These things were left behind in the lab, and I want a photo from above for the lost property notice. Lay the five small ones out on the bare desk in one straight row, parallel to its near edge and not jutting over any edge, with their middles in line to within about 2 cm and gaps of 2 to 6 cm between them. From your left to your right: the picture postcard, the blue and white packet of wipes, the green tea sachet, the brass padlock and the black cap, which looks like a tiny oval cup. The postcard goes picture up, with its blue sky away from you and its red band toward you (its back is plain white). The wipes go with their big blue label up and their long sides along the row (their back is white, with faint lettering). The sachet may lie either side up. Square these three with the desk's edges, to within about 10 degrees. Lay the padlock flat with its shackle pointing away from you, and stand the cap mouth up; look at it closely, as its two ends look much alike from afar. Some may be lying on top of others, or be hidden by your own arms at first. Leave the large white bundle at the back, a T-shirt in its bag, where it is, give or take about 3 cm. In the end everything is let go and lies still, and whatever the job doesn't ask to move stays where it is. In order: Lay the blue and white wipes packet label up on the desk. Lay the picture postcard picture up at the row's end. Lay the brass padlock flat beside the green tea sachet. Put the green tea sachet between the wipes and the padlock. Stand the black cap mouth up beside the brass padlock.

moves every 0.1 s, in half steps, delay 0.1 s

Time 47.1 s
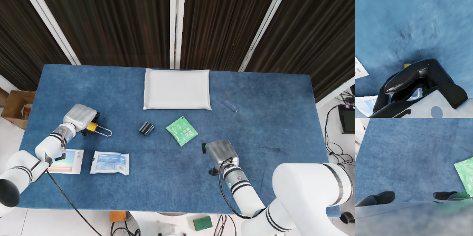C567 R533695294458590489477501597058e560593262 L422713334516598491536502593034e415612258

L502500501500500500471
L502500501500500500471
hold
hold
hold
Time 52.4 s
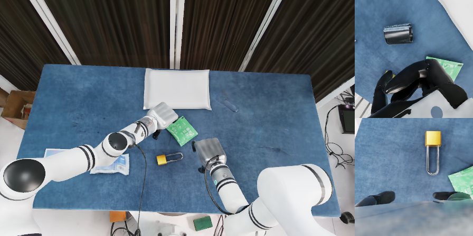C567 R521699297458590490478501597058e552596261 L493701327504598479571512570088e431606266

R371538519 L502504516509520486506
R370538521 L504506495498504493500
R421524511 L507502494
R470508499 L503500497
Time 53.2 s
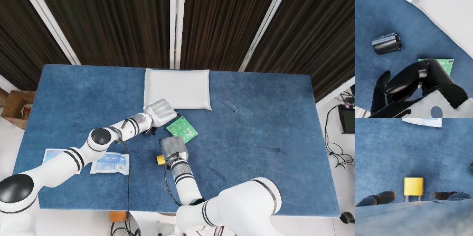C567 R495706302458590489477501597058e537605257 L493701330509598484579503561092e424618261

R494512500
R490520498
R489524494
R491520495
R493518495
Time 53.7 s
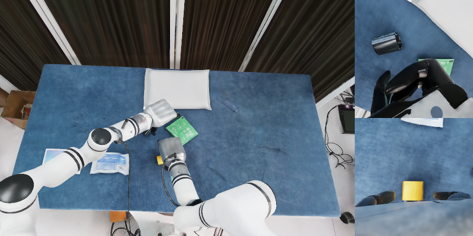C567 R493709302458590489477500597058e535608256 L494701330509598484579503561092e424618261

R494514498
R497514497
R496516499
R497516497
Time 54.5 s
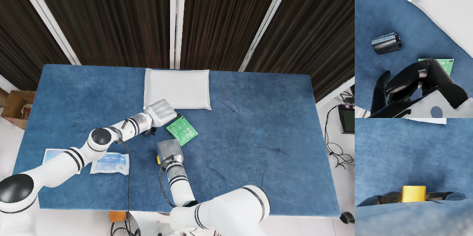C567 R492713301458590489478501597035e534611254 L494701330509598484579503561092e424618261

R502502501500500500471
hold
hold
hold
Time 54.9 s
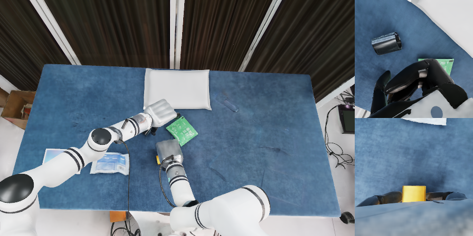C567 R492713301457590489477501597035e535611255 L494701330509598484579503561093e424618261

hold
R506480496501490498490
R510458491501480498490
R521462491501458496490
R530480488505440493490
R541498481504436491490
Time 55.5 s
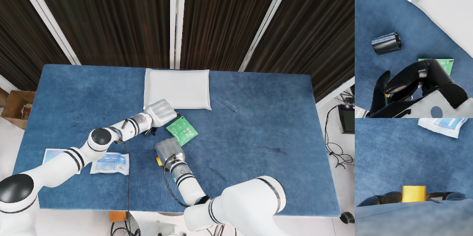C567 R493708298462591481456501590035e541604258 L494701330509598484579503561093e424618261

R539498481504436491490
R541496483504434491490
R541496488504434491490
R543498493506436489490
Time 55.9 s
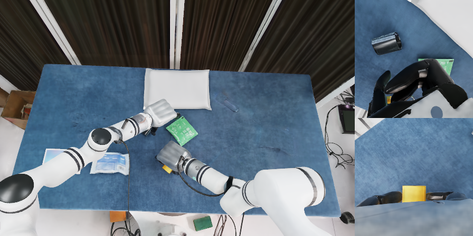C567 R499708292480592467419503558035e555601262 L494701330509598484579503561093e424618261

R541498492508436490490
R537500493507436492490
R531504492509436493490
R517516496508460497490
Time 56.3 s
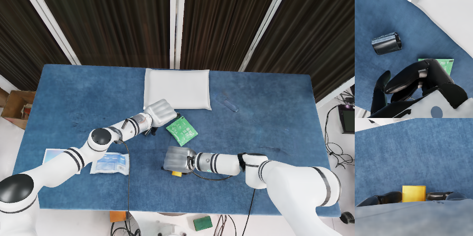C567 R507708288501593464402508517035e561601262 L494701330509598484579503561093e424618261

R503528497503484499490
R499520497
R497506497
R496498499502498501520
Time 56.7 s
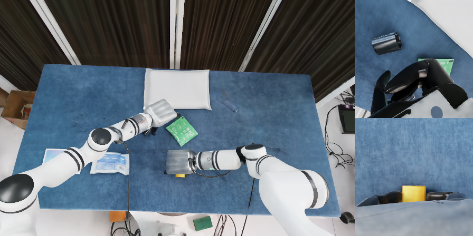C567 R508712288507594467401509505035e559607261 L494701330509598484579503561093e424618261

R498498499500498500520
R497496503499500502517
R497496503502500501506
hold
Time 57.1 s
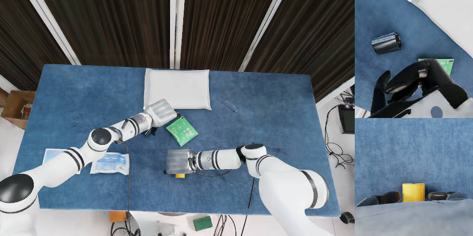C567 R508712288507594467401509505042e559607261 L494701330509598484579503561093e424618261

hold
hold
hold
hold
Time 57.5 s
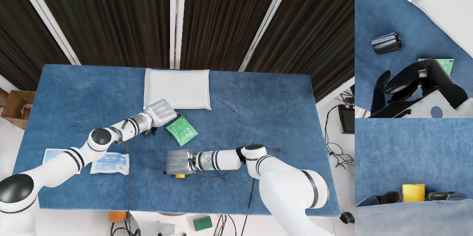C567 R508712288507594467401509505042e559606261 L494701330509598484579503561093e424618261

R500490500
R500480500
R500464500
R500454500
R499470502
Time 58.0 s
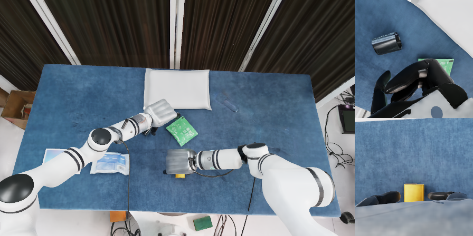C567 R508707287507594467401509505043e559602262 L494701330509598484579503561093e424618261

R501490503
hold
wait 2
R529494496500506500511 L522508500
R559486492502512501511 L544516497
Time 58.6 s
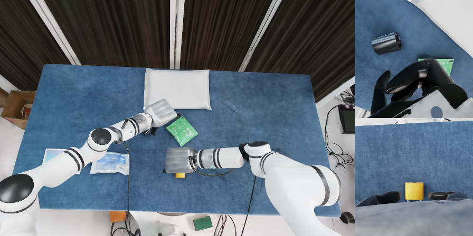C567 R509704288506594468401509505044e560598262 L494701331509598484579503561093e425618261

R574480490501516503507 L560522493
R552486492499512502500 L543516495
R550486491499512502511 L540516496
R562482489501514503511 L546520498
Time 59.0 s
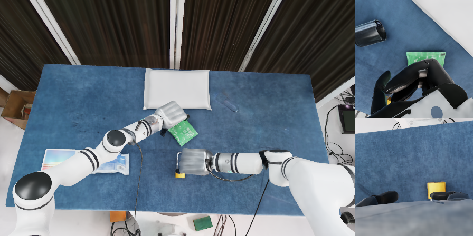C567 R520701286503595469401507513051e569593261 L503704330509598484579503561093e432620262

R575480488501518503507 L559522492500498500500
R552486492502512501500 L541516492
R552486492500512500511 L519508496
R562484489501514503511
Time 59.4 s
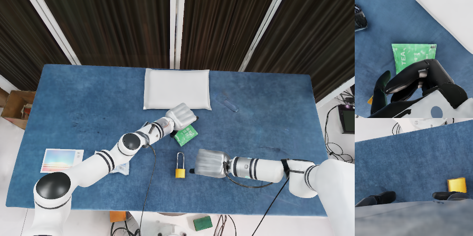C567 R531697284499595470403506522058e578589259 L511707329509598485579502562093e439623263

R577482489501516503508
R553488490500512500505
R552486492502512501511
R563484487501514503511
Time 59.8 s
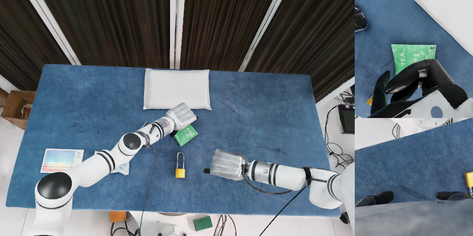C567 R543694283496596471405505530065e586586256 L511707330509598485579503562093e440623263

R578484487502516501508
R552488492502510501505
R552486492502510501511
R562482489501514503511
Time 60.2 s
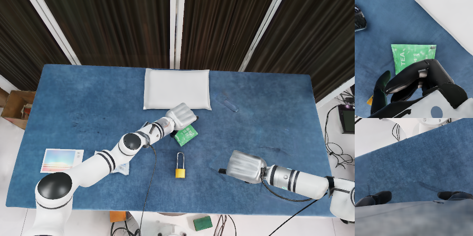C567 R554691281492596473407503538073e594584252 L511707330509598485578503562093e440623262

R573484487502516501508
R554488488502512501500
R544490491502508501511
R540490492501508503511
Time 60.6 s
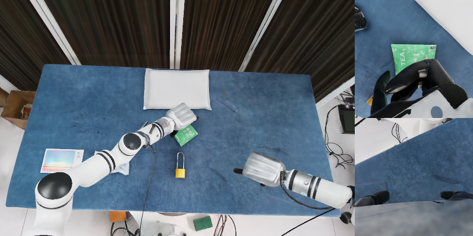C567 R566688279489596476411502545080e599582247 L511707330509598485578503562093e440623262

R539492493500508500507
R533492493500506500500
R526494495500506500500
R523496496
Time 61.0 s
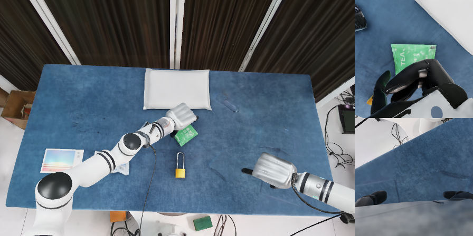C567 R572686278488596477413501549087e602582245 L511707330509598485578503562093e440623262

R519496496500504500500
R519496496
R517498494500504500500
R517498496
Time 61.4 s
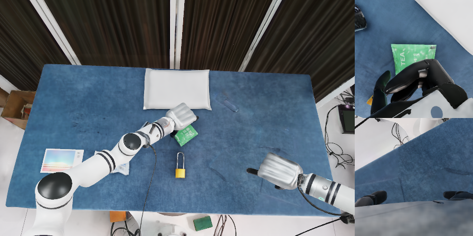C567 R575685278487597477414500551087e604581243 L511707330509598485578503562093e440623262

R512498496
R508500497
R505502498
R503502497
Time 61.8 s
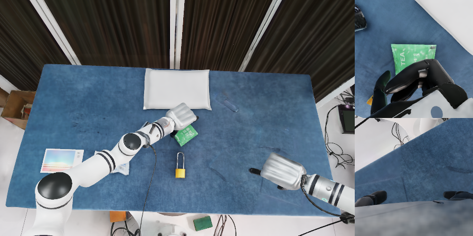C567 R577685277487597478415500552087e604581243 L511707330509598485578503562093e440623262

hold
hold
hold
hold
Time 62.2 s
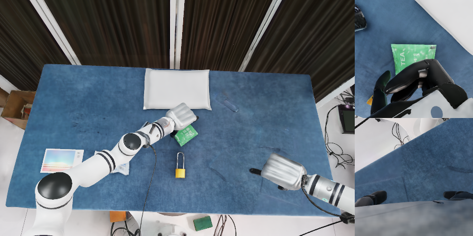C567 R577685277487597477415501552087e604581243 L511707330509598485579503562093e440624262

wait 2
L500506500
L500512500
L499514497
L497514497
L496516499
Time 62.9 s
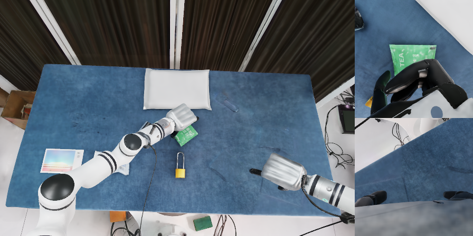C567 R577685277487596477415501552087e604582243 L512709330509598485579502562093e441625262

L496514499
L498512499
L498510499
L498510499
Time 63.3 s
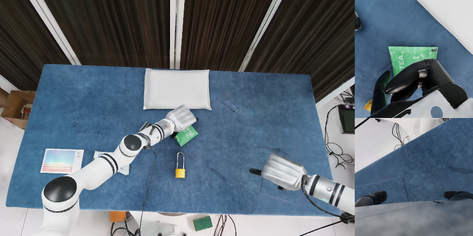C567 R577685277487597477415501552087e604582243 L512711330509598485579502562093e442628261

L498508499
L496508500
L496508499
L498510499
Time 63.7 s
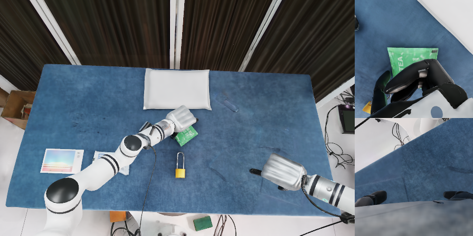C567 R577685277487597477415501552087e604582243 L512712330509598485579502562093e443629260

L498508499
L498508499
L500500500
L500500500
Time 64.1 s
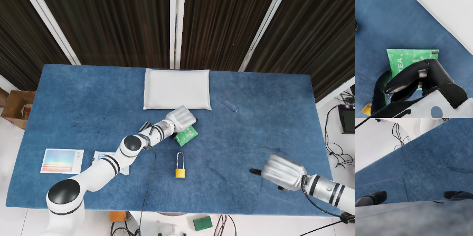C567 R577685277487597477415501552087e604582243 L512713330509598485578502562093e443630259

L498498499
hold
hold
L495498502
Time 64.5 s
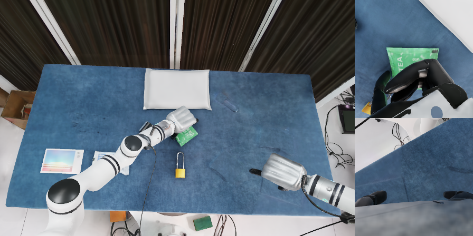C567 R577685277487597477415501552087e604582243 L512713329509598484579503562093e443629260

L495498502
L495500502
L496504500
L496502500501500498460
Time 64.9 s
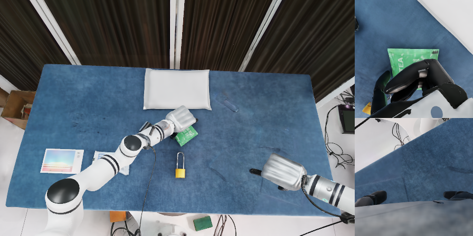C567 R577685277487597477415501552087e604582243 L511713330509598485579503562093e443629260

L499502497501500498460
L501502496498500499460
L503502497500500500460
L503500497500502500460
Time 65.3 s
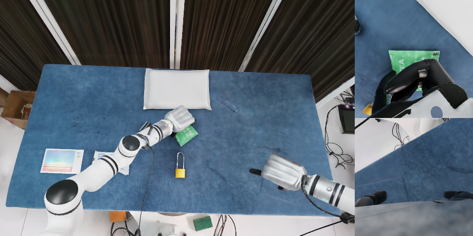C567 R577685277487597477415501552087e604582243 L511713330510598485578502562071e442630259

L501500496500500500460
hold
hold
hold
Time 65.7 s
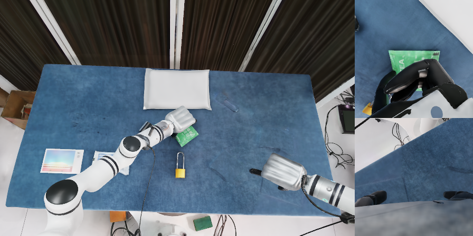C567 R577685277487597477415501552087e604582243 L511713329510598485578502562071e442630259

hold
L489484489495492496490
L478466479492484493490
L453474461492468493490
L437490446489454489490
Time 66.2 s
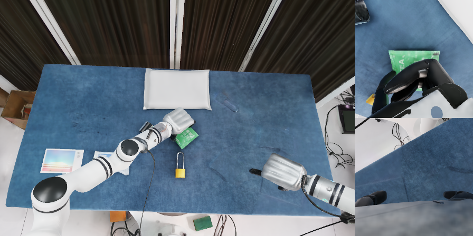C567 R577685277487597477415501552087e604582243 L509709325515597481573502569071e435627260

L431502433493448491490
L433500434496446494490
L437500429498448499490
L440502426500448504490
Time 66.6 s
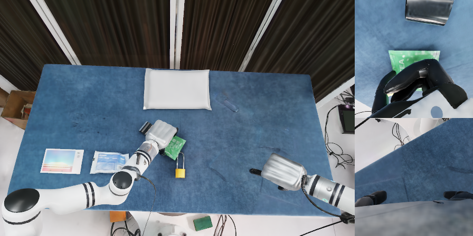C567 R577685277487597477415501552087e604582243 L497709314526595484548502588071e423628255

L443502425504448512490
L446502424504450519490
L466510444501466515490
L483520466499480508490
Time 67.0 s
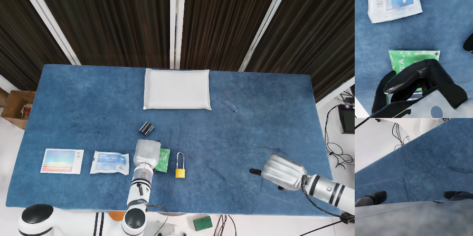C567 R577685277487597477415501552087e604582243 L484709299521598496511502599071e426640247

L492514486500492504490e521504506
L498504495e511494511
L499498502501500503525
L499498502502500501525
